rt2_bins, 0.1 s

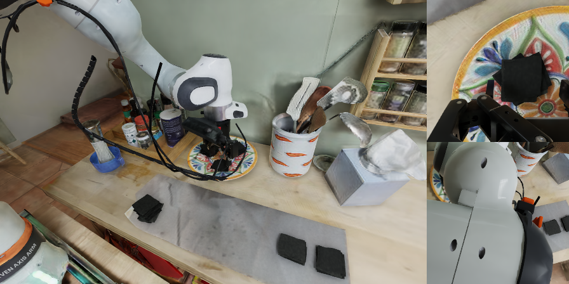R 516 -250 43, -6 -1 -100, 27 96 -3, 76. Camera 34 -536 524, 68 44 -58, 49 -87 -7

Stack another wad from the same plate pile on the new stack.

0 128 128 127 128 128 128 37
